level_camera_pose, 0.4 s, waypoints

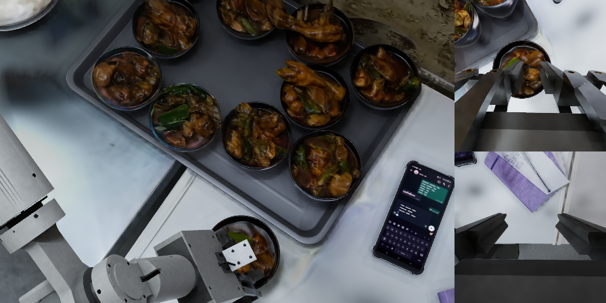R 353 865 -27, 1 100 3, 84 1 -54, 74. L 26 974 193, 36 90 24, 44 6 -89, 27. Camera 1043, 0 94 34, 100 0 0
R588716243501600503584501446074 L507744298536590524544506411027

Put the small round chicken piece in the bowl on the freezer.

L507744299536590524544506411024
